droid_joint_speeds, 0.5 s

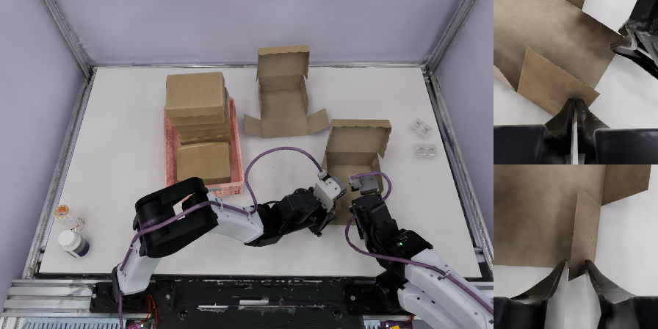R joints 29 38 12 -23 29 4, 197 -285 40, 75 -13 -65, 11 -94 32, 18. L joints -69 118 60 35 -6 -12, 203 -188 50, 42 -82 -40, -84 -52 17, 2. Camera -175 11 956, 50 2 -87, 1 -100 -2

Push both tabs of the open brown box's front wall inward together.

[-0.06, -0.08, -0.01, -0.02, -0.05, -0.06, 0.79, 0.32, -0.37, -0.21, -0.11, 0.57, 0.18, 0.36]
